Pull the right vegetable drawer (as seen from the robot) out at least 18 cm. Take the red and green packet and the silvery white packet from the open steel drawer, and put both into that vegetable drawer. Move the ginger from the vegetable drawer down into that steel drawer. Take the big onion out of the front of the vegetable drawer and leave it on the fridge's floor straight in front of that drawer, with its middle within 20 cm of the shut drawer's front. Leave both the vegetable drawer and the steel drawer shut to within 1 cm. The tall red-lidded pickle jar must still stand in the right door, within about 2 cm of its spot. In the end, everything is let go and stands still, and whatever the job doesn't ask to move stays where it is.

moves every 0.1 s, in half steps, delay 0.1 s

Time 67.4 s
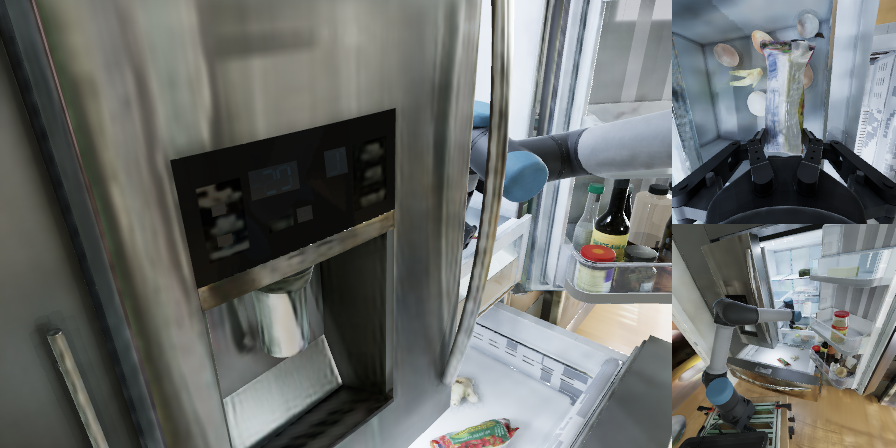C525 R542615452482597519567526430055

R507494492
R507494492
R506494493
R505494496
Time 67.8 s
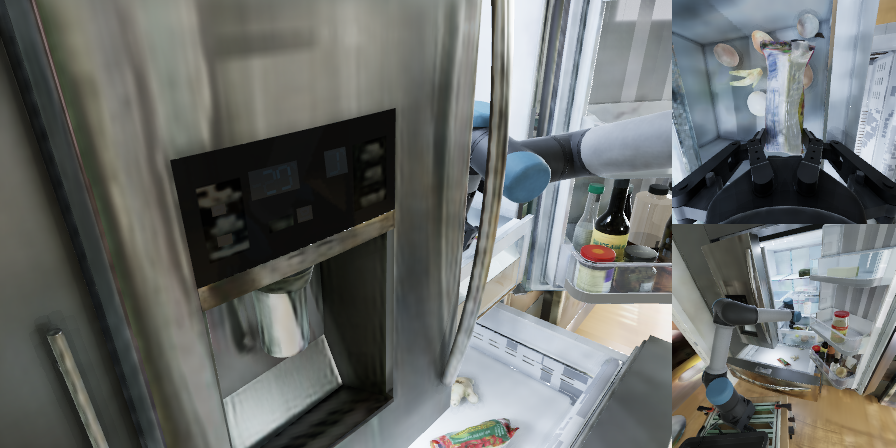C525 R542615451482597519567526430055

R503494496
R502494499
R502494499
R500494500
R500496500
hold
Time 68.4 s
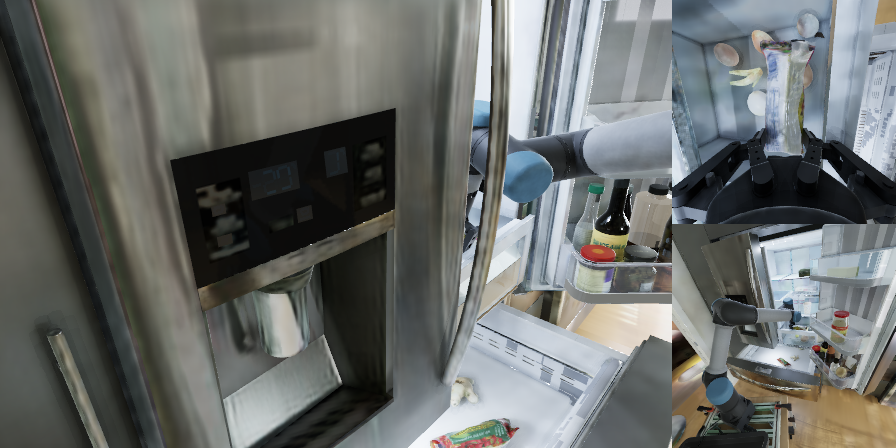C525 R543614451482597519567526430055

hold
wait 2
R492498506499484498490
R484496512498468496490
R476496516498452496490
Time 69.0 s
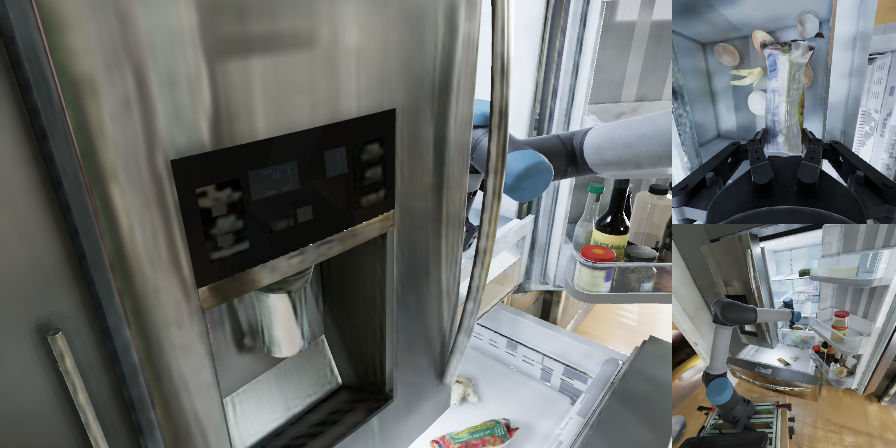C525 R543614451482597518568526432055

R472498520497442495490
R470504516497436495490
R474506515497434495490
R477512508497432495490
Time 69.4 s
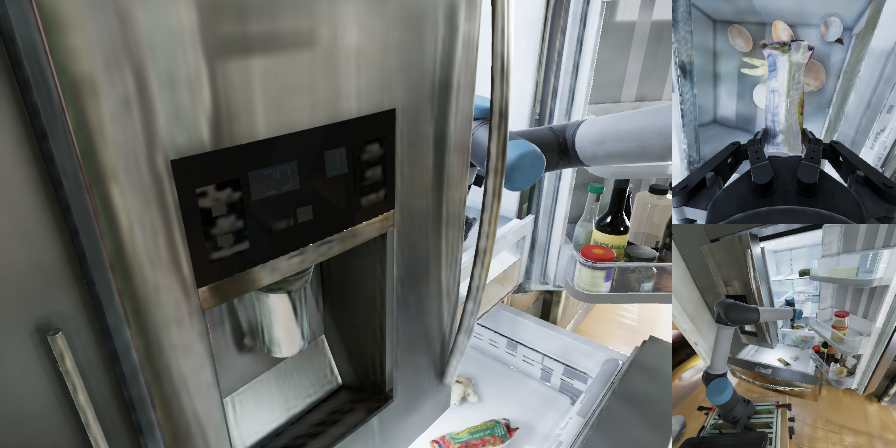C525 R540613452480597513582524448055

R479516503497432495490
R483520497497432495490
R486524493497432495490
R486526489497432495490
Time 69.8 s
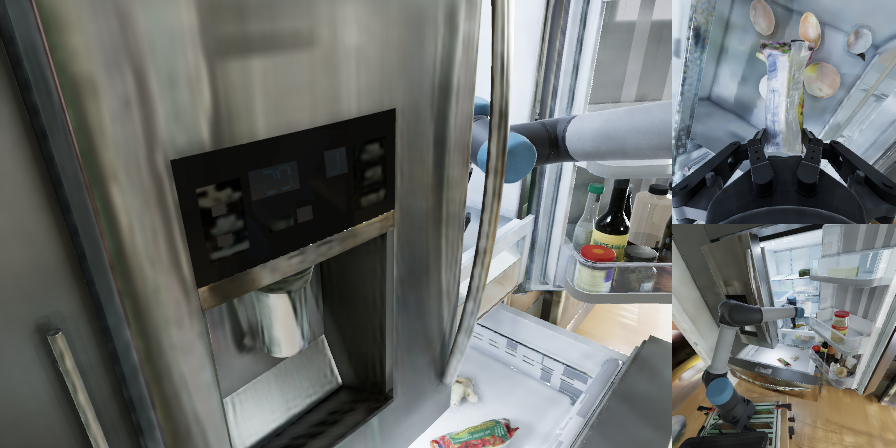C525 R538614453480598507594521473055

R488528488497432495490
R489530485497432495490
R489530485497432495490
R489530485497432495490
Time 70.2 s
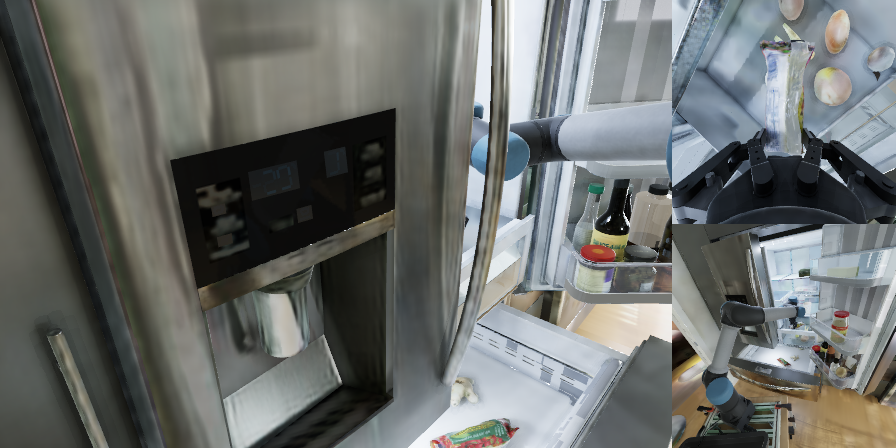C525 R537617452481598500598519500055

R489530485497432495490
R491530486497432495490
R491530486497432495490
R491530486497434495490
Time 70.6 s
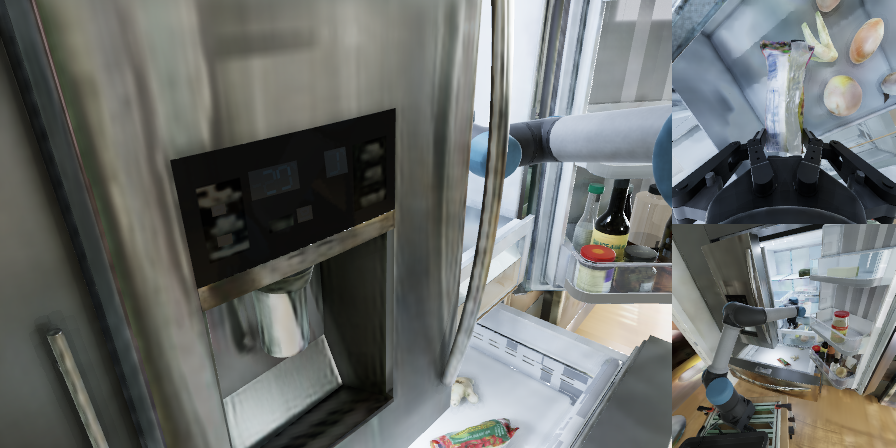C525 R536619450484599494595517528055

R491532486497438495490
R491532486498444496490
R493534486498448496490
R493536486498454496490
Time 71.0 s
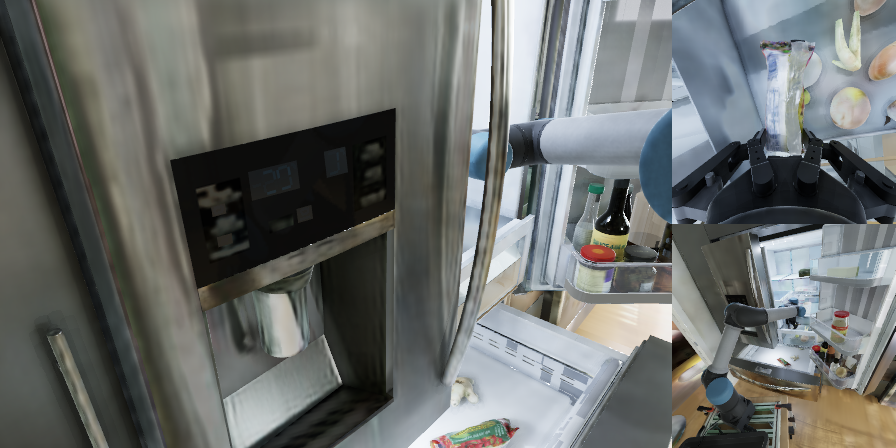C525 R535622448488599490585516551055

R496540486498460496490
R496542486498468496490
R496544486498474496490
R498546486499480498490
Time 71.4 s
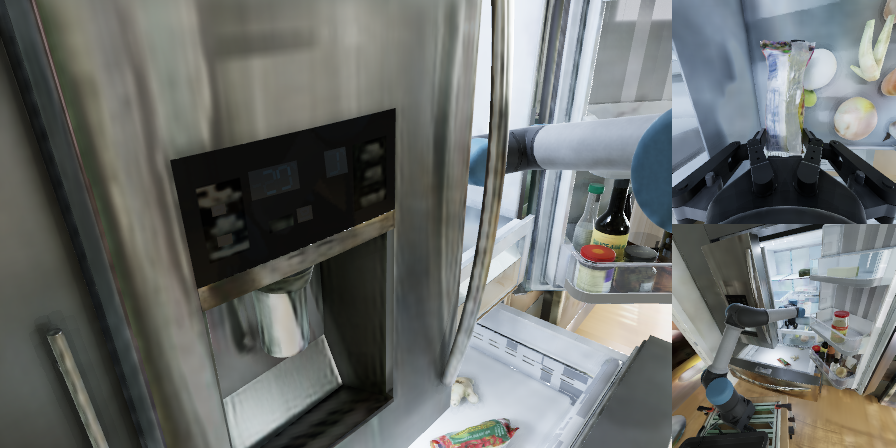C525 R535626447491599488575515565055

R498550486499484498490
R499550485499486498490
R499552485499486498490
R499552483499486498490
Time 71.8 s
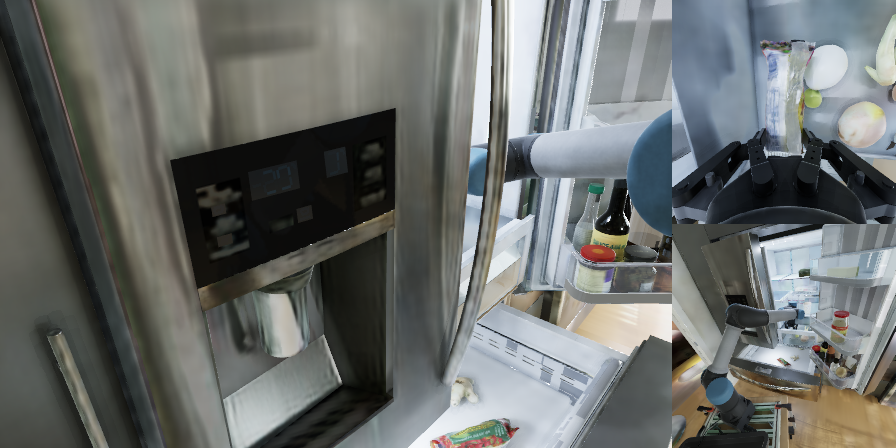C525 R535630445492599487570515570055

R499552483499486498490
R499552483497488499490
R499554483497488499490
R499552485497488499490
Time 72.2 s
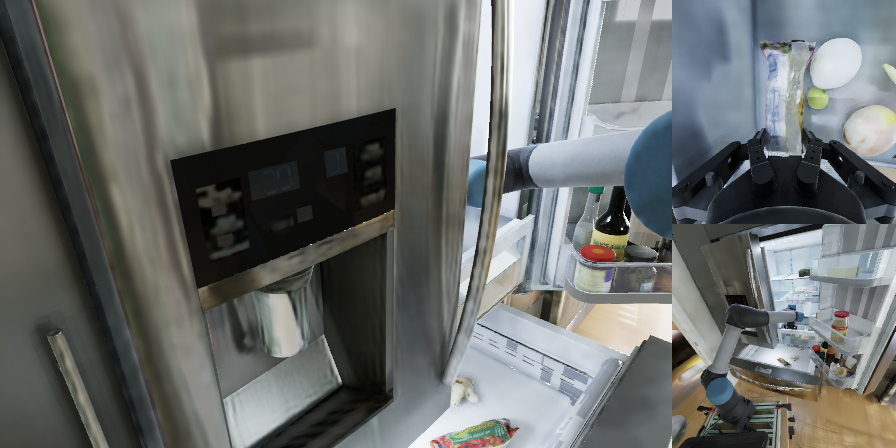C525 R535635443493599487566514573055

R498552486499490498490
R499548489499492498490
R498546492
R499544494
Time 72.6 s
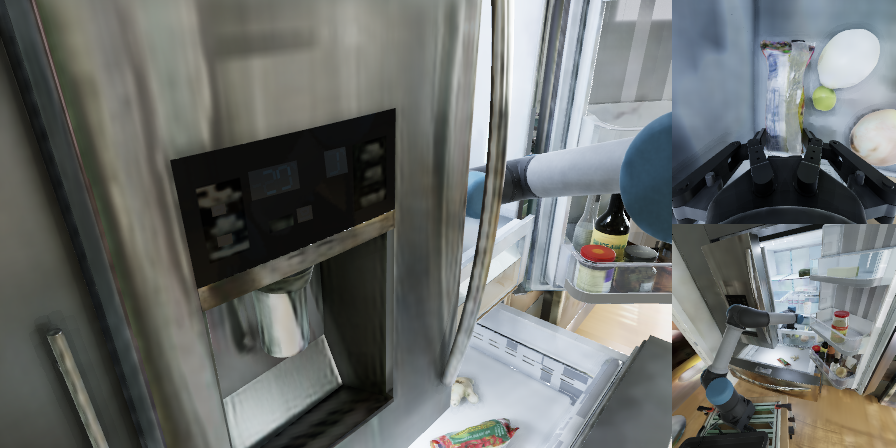C525 R535640442494599486563515576055

R498542496
R498534496499498498514
R498526496499498498514
R498518496499500498514
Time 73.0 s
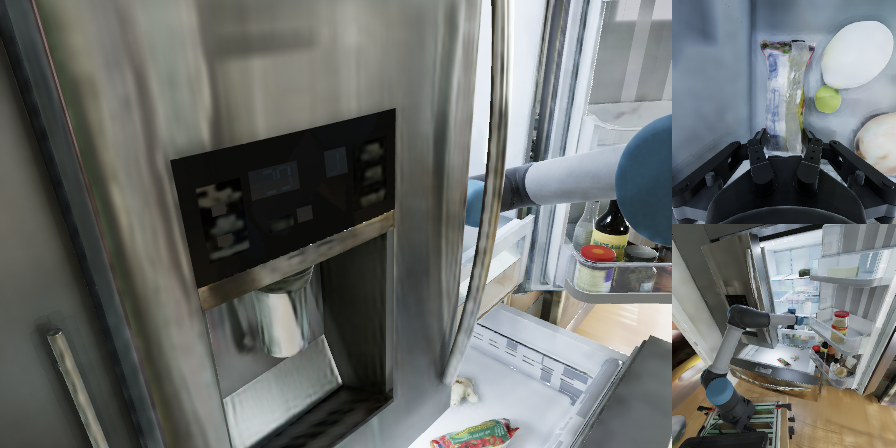C525 R535643442494599486563514577055

R498514496499500498514
R499502498500500500509
R500490500
R501480502
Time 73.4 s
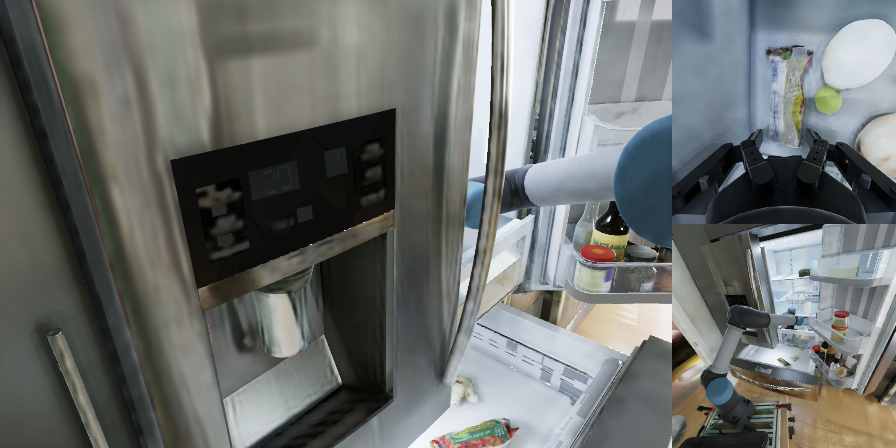C525 R535644442495599486563514577068

R500470504
R502462508
R501458513
R502458519
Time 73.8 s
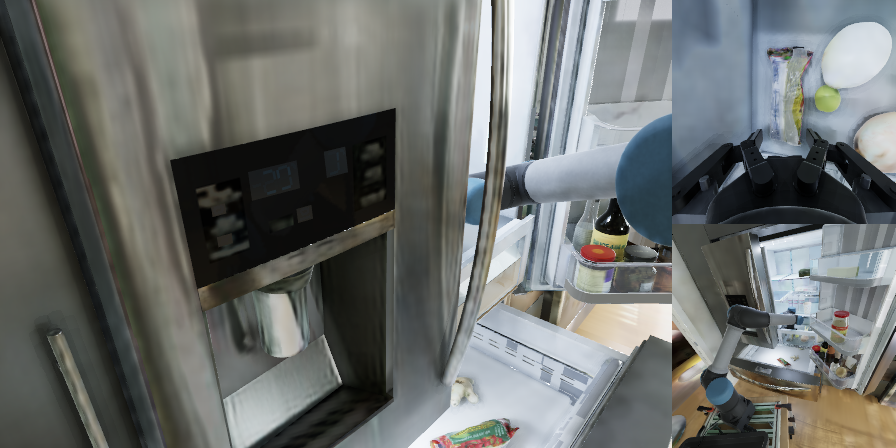C525 R535642442495599486563514577068

R503458521
R503458525
R505458529
R506460531
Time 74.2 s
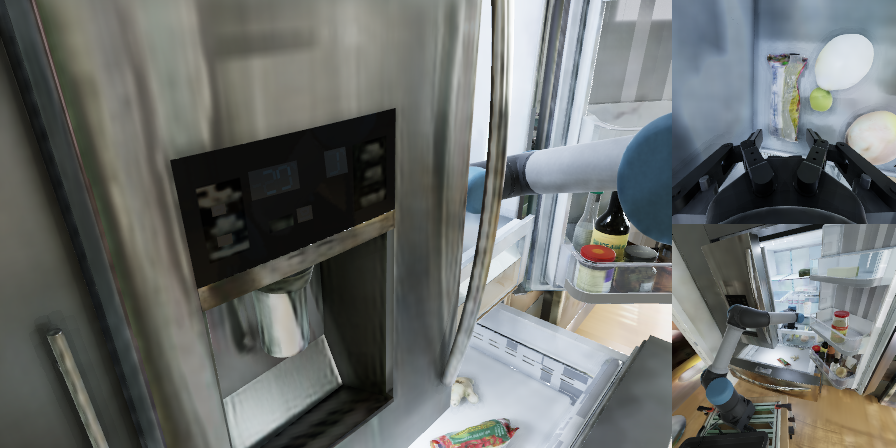C525 R535637444495599486563514577068

R506462532
R505474524
R504484518
R502492510
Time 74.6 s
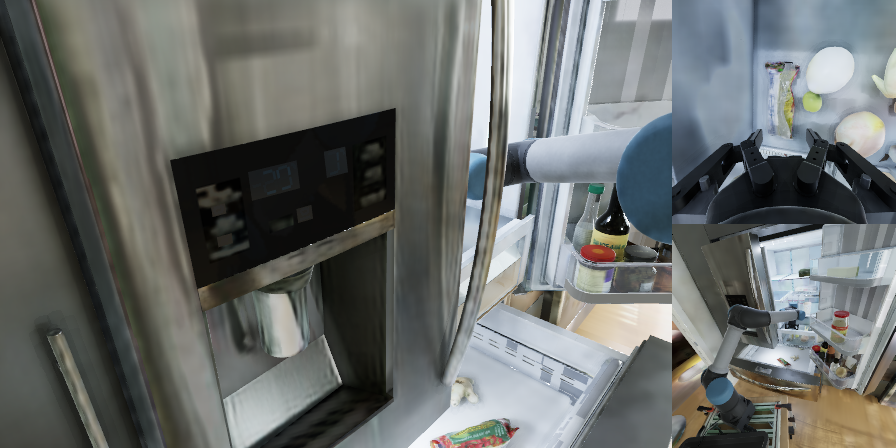C525 R536633447495599486562514577068

R501498506
R500500504
R502502504
hold
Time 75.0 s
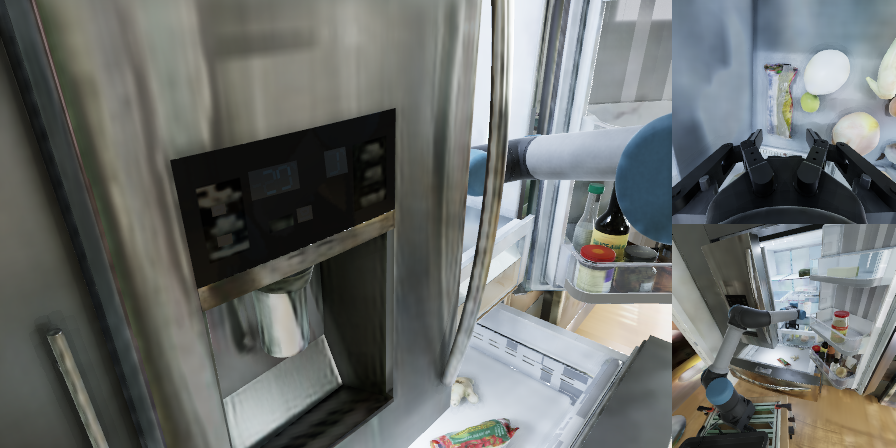C525 R536632448495599486562514577068

hold
hold
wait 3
R502502510503496501493
R505502520507492501493
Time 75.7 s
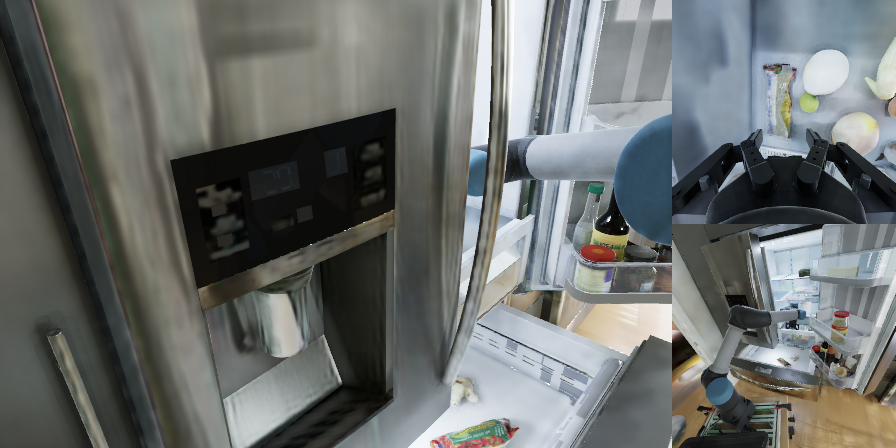C525 R536632448495599486563514577068

R509504529512486503485
R510504535515484504486
R512506539515482504485
R512504541517482503485
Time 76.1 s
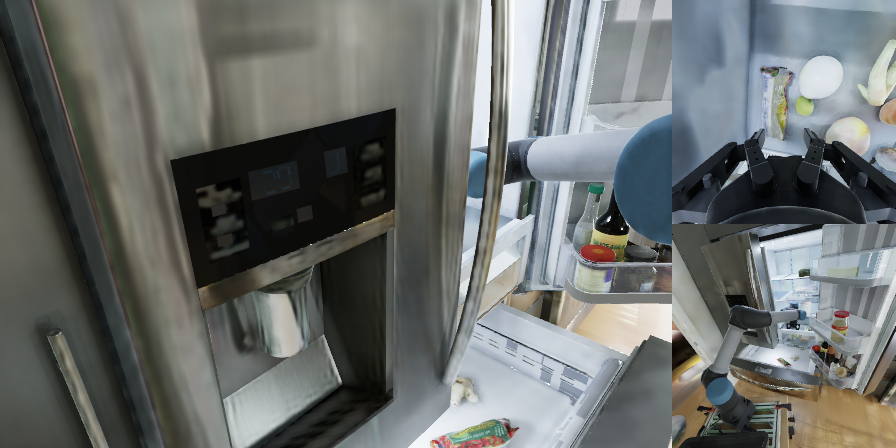C525 R537632451494599490559512580057

R514504540518482505485
R515506542518482505485
R514506540518482505485
R515504542518482505486
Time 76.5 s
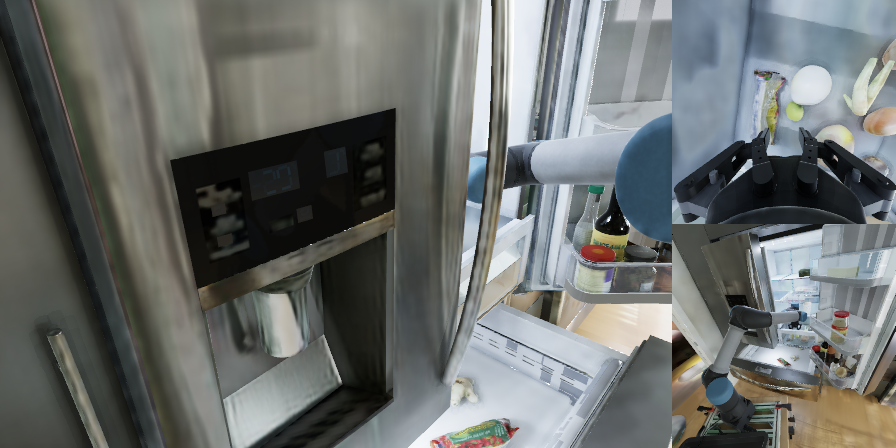C525 R539633456493600496552507585042

R514504540518482505485
R514502540518484505486
R514502540518484505485
R514502540518484505485
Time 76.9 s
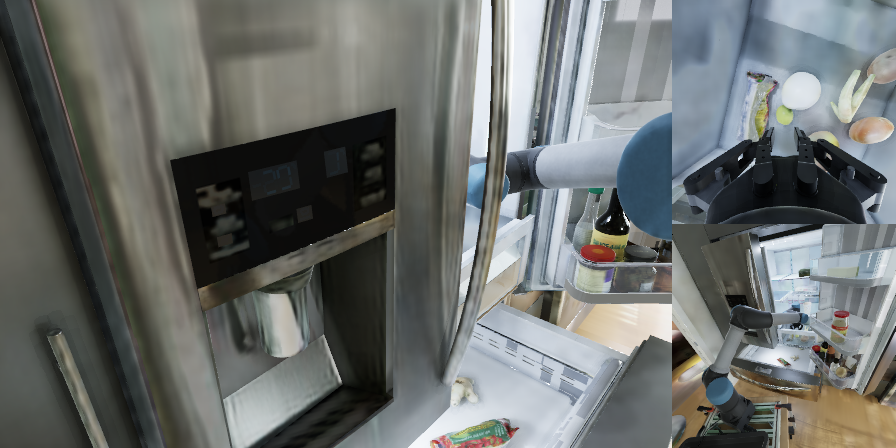C525 R540634461491600503546501589028

R512504539517484503486
R511508537515484504486
R509512533512486503488
R509518529512488503489
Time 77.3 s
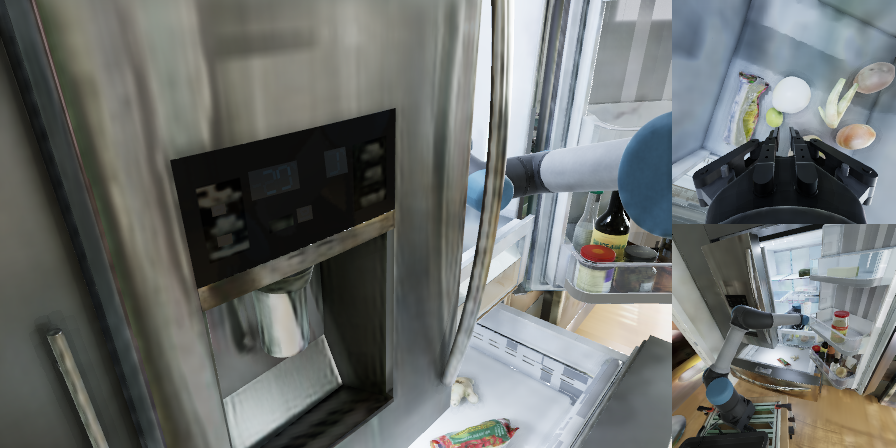C525 R542634466489599510540496592014

R507524525508490503495
R505530520507492501500
R503536516505494502500
R501540513
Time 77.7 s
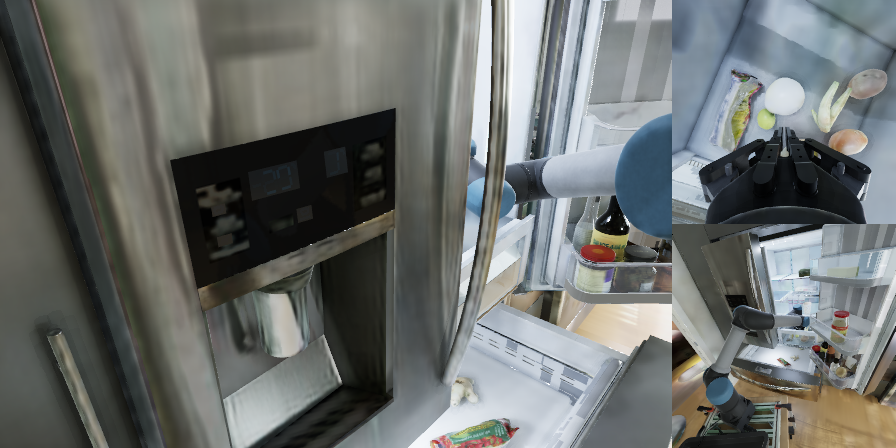C525 R543636469487598513536492593006

R500542509
R499544507
R498544505
R498546505
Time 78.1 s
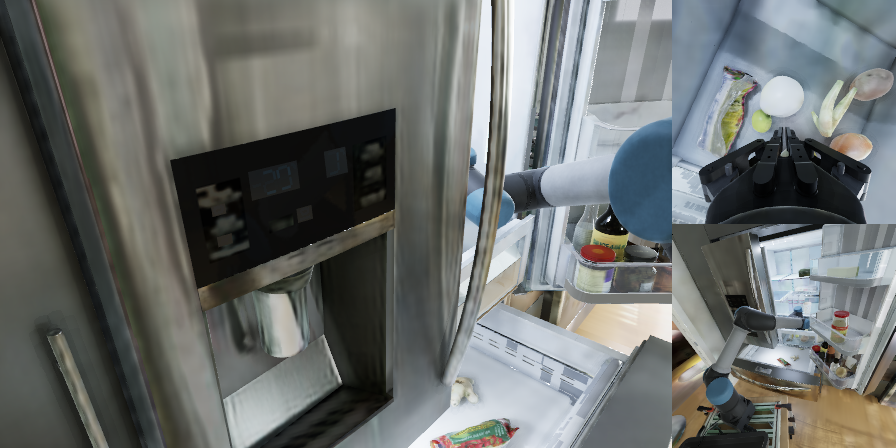C525 R543641471487598515535491593006

R498546505
R498546505
R496542506
R492536506
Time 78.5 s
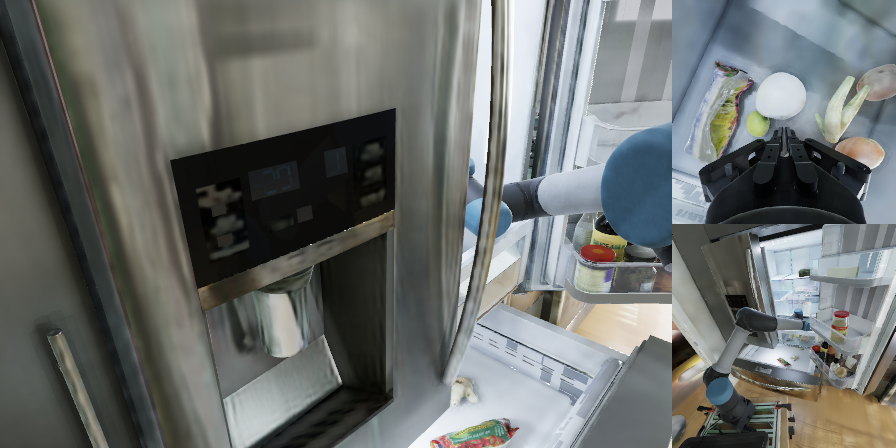C525 R543646472487598515534491593006

R486526507500500504494
R480516509499500507514
R475508507500500509500
R471502509500500509500
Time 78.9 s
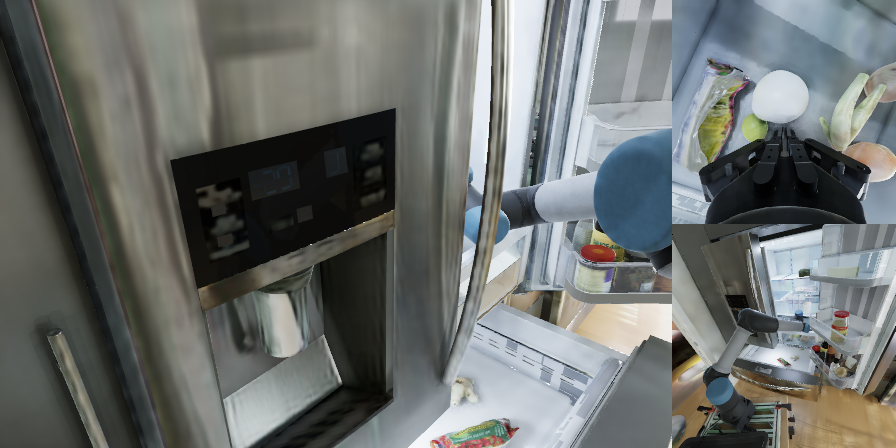C525 R542650473486598514535492593004

R471500509501500511500
R468498508501500511491
R468498508501500511486
R468498508501498511486
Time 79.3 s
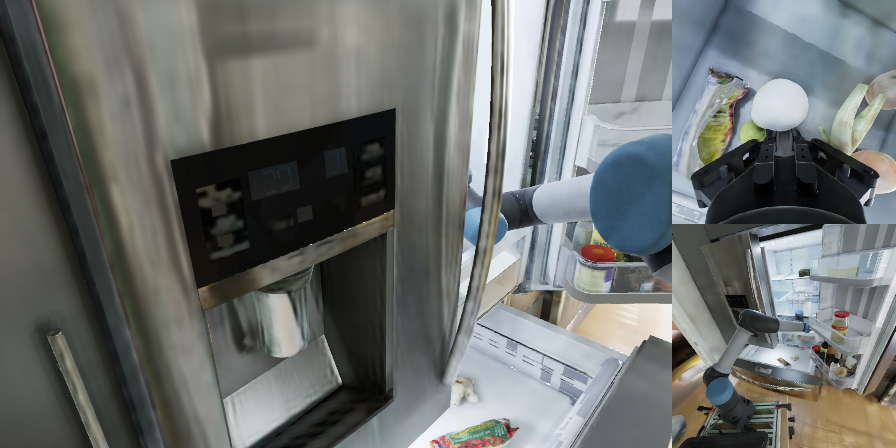C525 R539650474482597514535493593019

R468498506501498511487
R466498507501498511500
R466498507501498511500
R466498507501500511500
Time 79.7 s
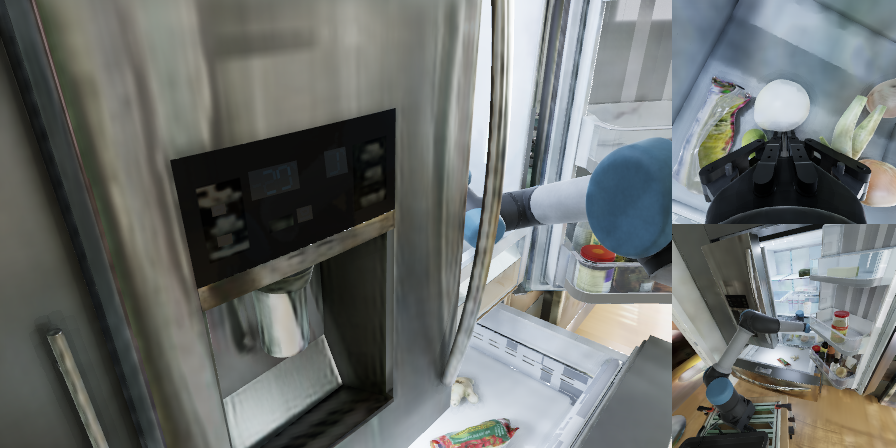C525 R536650475478597514535494594006

R466498507501500511494
R466498507501500511514
R466498507501500511500
R466496507501498511500
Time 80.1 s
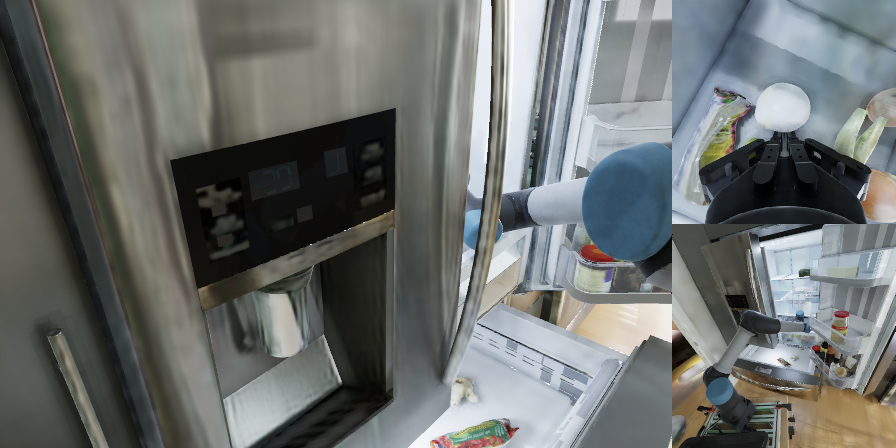C525 R532650476474596514535496594004

R478488501500498509500
R489480496501500506491
R500474491499500503486
R509468487500502500486
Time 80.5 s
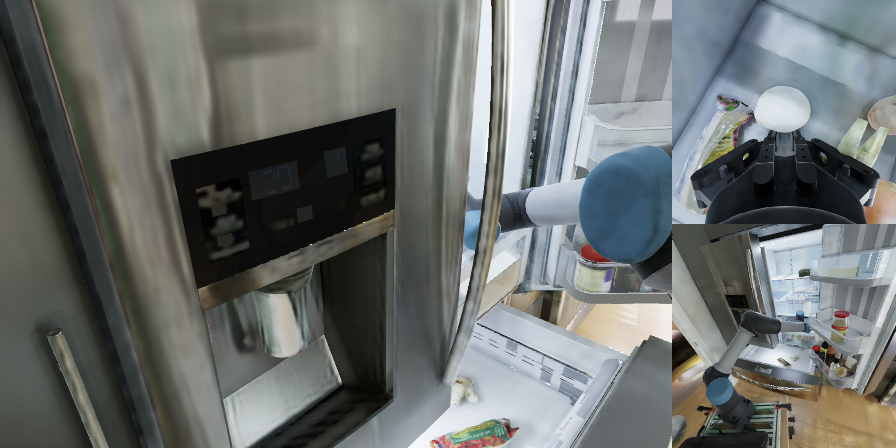C525 R530649476471595514534497594020

R514464482499506498486
R517462479496508497500
R518462476496512495500
R518464472495516494500
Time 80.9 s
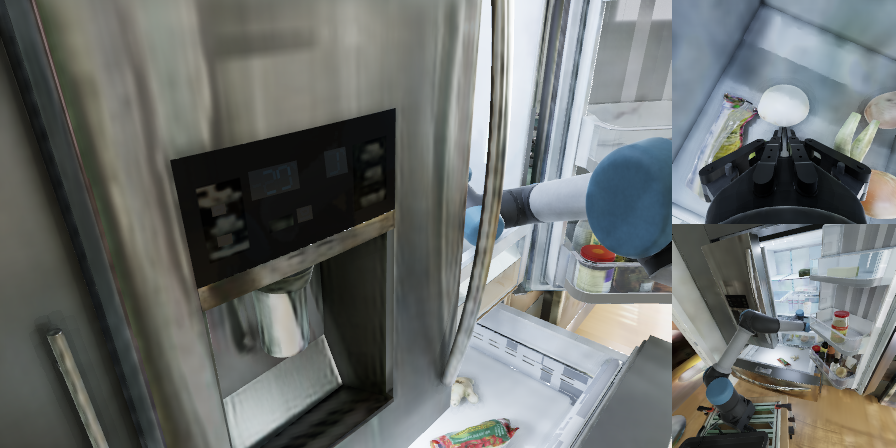C525 R531646474471595514536497593006

R517466470494520492500
R517468466491524491494
R514470465490526489514
R515470462490528487500
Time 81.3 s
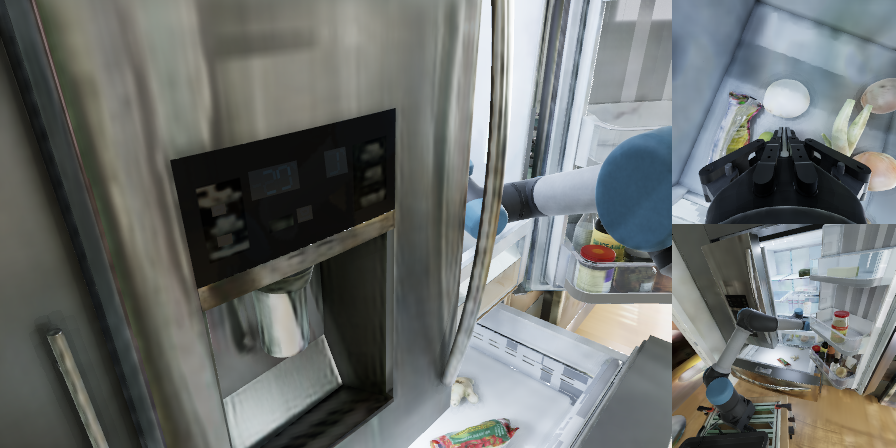C525 R534643471476596513543499590006

R515474462490528487500
R515476462490526487500
R512482470493520490491
R512486470494518492486
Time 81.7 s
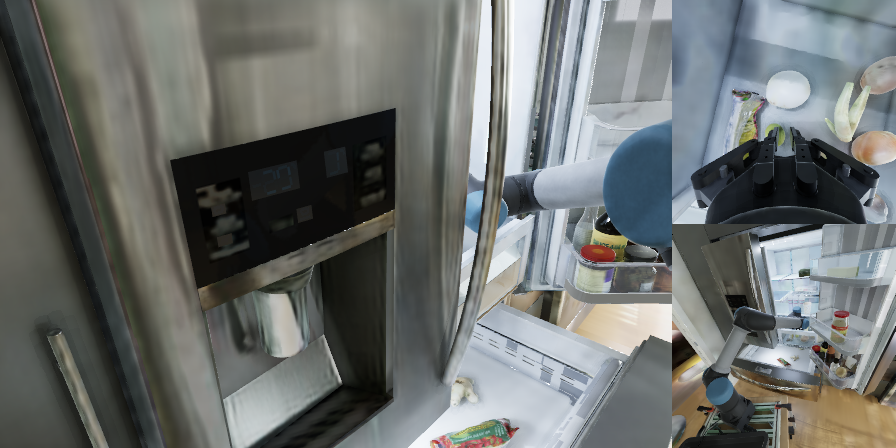C525 R536641467482598511553500585020

R511488473494518492486
R510490473495516494487
R510492473495514494500
R510492475495514494500
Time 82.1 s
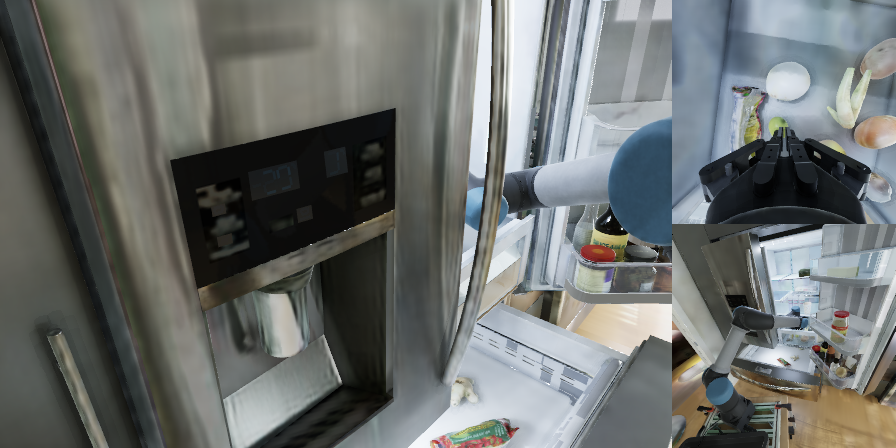C525 R537640464486599510559500581006

R510494475496512495500
R509494478496512495494
R508494479496510495514
R509494481497510495500
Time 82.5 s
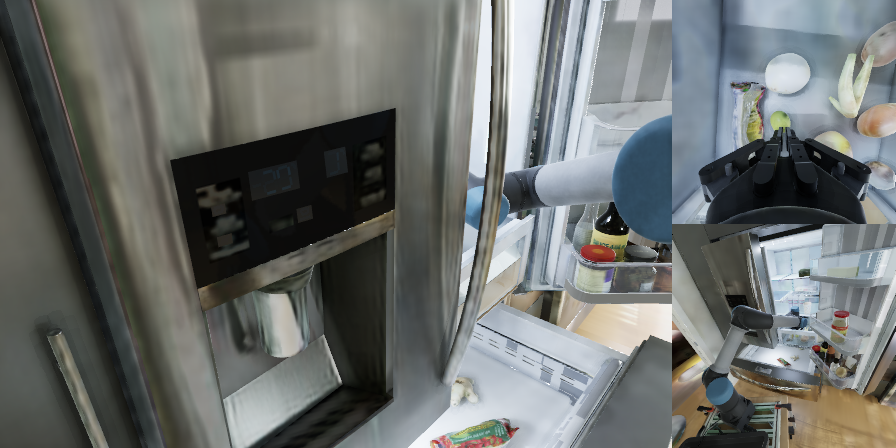C525 R539640462489599508563500578006

R507494481497508495500
R506494484498508496500
R506494484498508496491
R504494485498508496486
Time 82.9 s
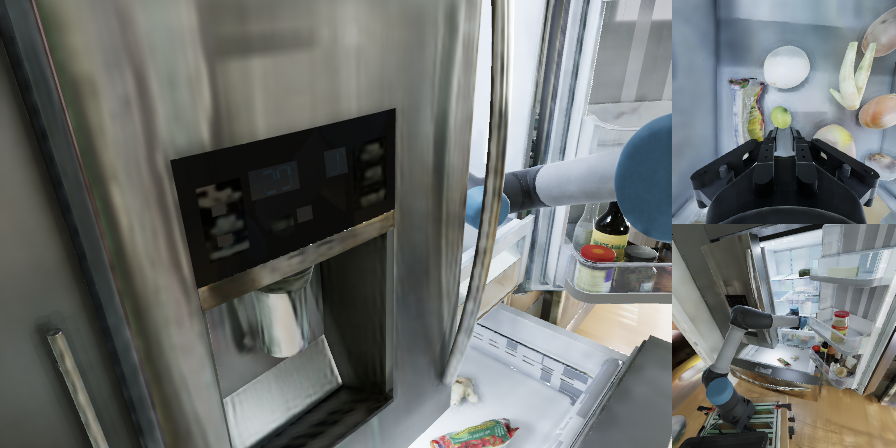C525 R540641460492599507566500575020

R503494488499506498486
R503494488499506498486
R501494488
R501494488497504499500
